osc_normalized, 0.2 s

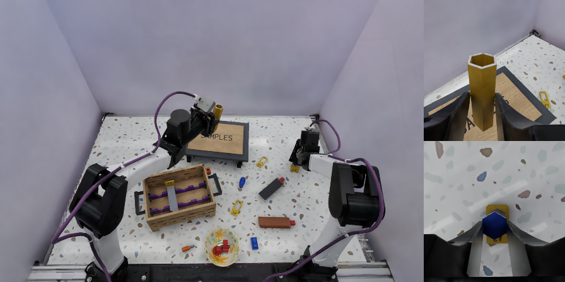R 443 -383 49, 65 -30 -70, -44 -90 -2, 30. L 485 -7 264, 77 -63 -6, -63 -77 -7, 30. Camera -110 21 871, 62 -2 -78, -2 -100 2

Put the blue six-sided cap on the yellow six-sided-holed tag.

[0.000, 0.002, 0.001, 0.000, 0.000, 0.000, 1.00, 0.000, 0.000, 0.000, 0.000, 0.000, 0.000, 1.00]
